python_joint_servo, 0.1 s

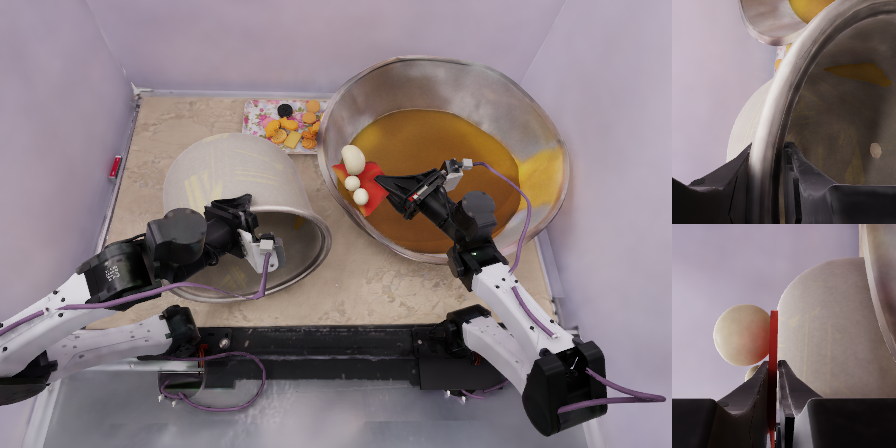R joints 17 49 24 27 -27 93, 266 -115 286, 73 68 2, -2 5 -100, 5. L joints -63 40 56 -38 -20 57, 186 133 323, 70 -62 -36, -53 -11 -84, 19. Camera -172 10 965, 45 -4 -89, -1 -100 4
right.servo_j([0.289, 0.860, 0.426, 0.466, -0.469, 1.630])
right.gripper.move(0.005)
left.servo_j([-1.092, 0.694, 0.985, -0.670, -0.347, 0.988])
left.gripper.move(0.019)

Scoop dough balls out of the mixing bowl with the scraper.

right.servo_j([0.128, 1.074, 0.464, 0.762, -0.653, 1.664])
right.gripper.move(0.000)
left.servo_j([-1.093, 0.684, 0.975, -0.660, -0.362, 0.987])
left.gripper.move(0.000)
